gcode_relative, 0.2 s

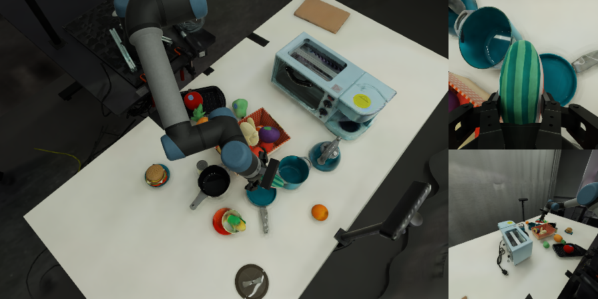R 814 -152 134, 15 37 -92, 30 -90 -31, 42. Camera 963 -518 1066, -30 34 -89, 75 67 0

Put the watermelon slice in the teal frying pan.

G91 G1 X0.0 Y-0.1 Z-8.2 A0.1 B0.0 C0.7 S1.9
